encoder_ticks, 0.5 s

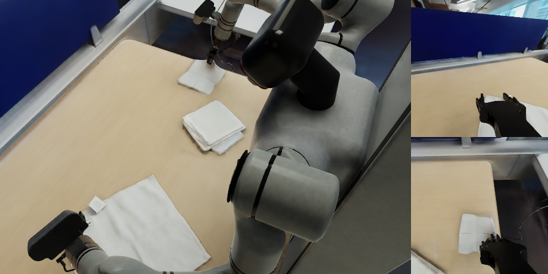R joints 28 89 -76 -47 -136 -71 159, 412 -461 55, 30 0 -95, 1 -100 0, 9. L joints 2 -121 60 95 126 63 -129, 423 319 135, 79 -23 -57, -27 -96 1, 64. Camera -9 432 878, 27 -54 -80, -90 -44 0
2361,3059,1183,1509,503,1245,3852,9,2074,667,2730,3133,3477,2759,577,64

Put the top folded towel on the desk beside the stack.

2424,3062,1194,1706,527,1350,3751,0,2074,667,2730,3133,3477,2759,577,64
